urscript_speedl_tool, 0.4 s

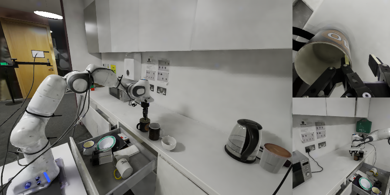R 15 498 933, 7 100 -4, 15 3 99, 40. Camera 571, 1 31 95, 100 -4 0

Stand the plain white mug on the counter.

speedl(in_tool([-0.010, -0.004, -0.141, 0.00, 0.00, 0.00]), a=5)
rq_move(139)
